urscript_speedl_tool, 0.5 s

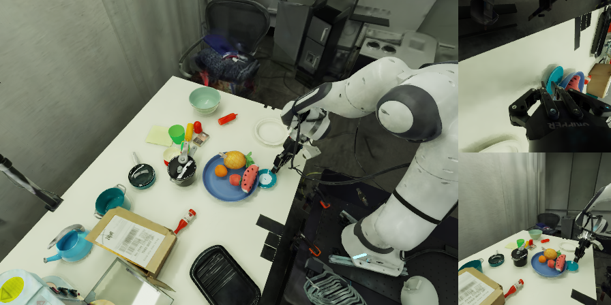R 206 924 535, -45 79 -42, -59 -61 -53, 22. Camera 955, 0 83 56, 100 0 0

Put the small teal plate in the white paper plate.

speedl(in_tool([0.000, -0.015, 0.020, 0.00, 0.00, 0.00]), a=5)
rq_move(191)
